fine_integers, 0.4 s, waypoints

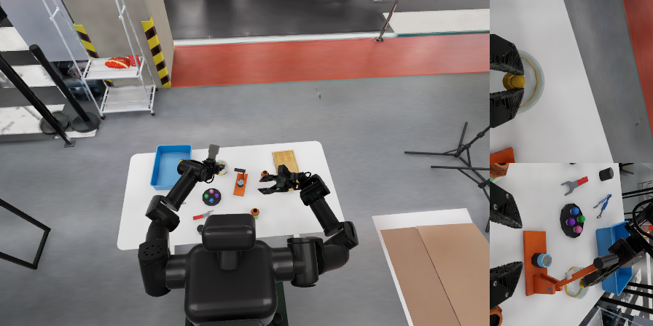R 496 -156 112, 24 81 -54, 96 -28 0, 45. L 673 59 61, 61 -22 -76, -34 -94 0, 18. Camera -188 -29 1405, 54 -4 -84, -6 -100 1
49581,-15592,11180,-18759,-14092,-10245,4456,67268,5928,6128,28002,-4968,10292,1790

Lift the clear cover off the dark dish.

49575,-15576,11127,-18762,-14099,-10245,4512,67296,5876,5147,27999,-4960,10316,3416
